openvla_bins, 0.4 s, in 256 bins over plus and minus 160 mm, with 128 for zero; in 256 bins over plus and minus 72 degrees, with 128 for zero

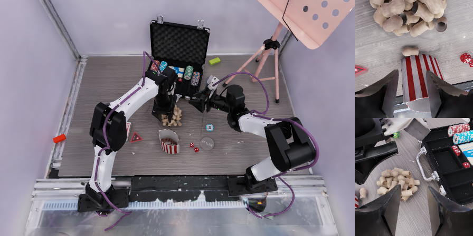R 70 -84 942, -87 -35 35, 48 -77 42, 38. L -54 1 975, 13 43 89, 97 11 -20, 41. Camera 955, 0 -47 -88

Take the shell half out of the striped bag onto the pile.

128 128 128 128 128 128 108 130 136 135 126 127 127 117
